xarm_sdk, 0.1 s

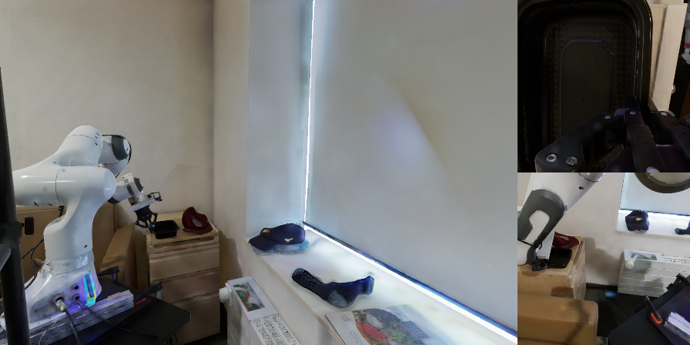R 593 386 15, 17 -35 -92, -80 49 -34, 11. Camera -366 -812 543, 88 46 -13, 47 -88 1
arm.set_servo_cartesian([593.3, 385.9, 15.4, -160.0, -11.6, -125.9])
arm.set_gripper_position(108)

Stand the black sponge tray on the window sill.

arm.set_servo_cartesian([597.1, 388.5, 9.4, -159.4, -11.3, -126.1])
arm.set_gripper_position(1)
